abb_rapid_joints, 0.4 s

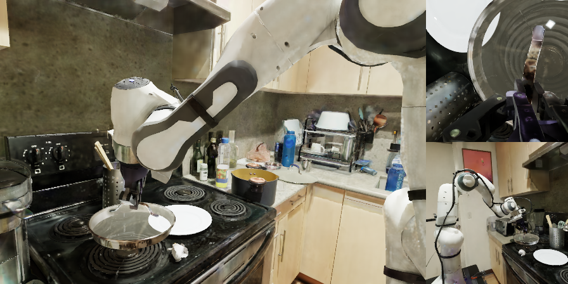R joints 19 8 -9 -121 -28 141 -2, 623 62 152, 31 -27 -91, -46 80 -39, 14. Camera 86 464 441, 57 -80 -17, -81 -59 6
MoveAbsJ [19.3,7.8,-9.2,-121.4,-28.4,141.0,-2.4], vmax, fine, tool0;
g_MoveTo 14.0;

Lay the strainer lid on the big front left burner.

MoveAbsJ [20.7,15.6,-8.8,-116.1,-30.2,141.0,2.9], vmax, fine, tool0;
g_MoveTo 0.3;
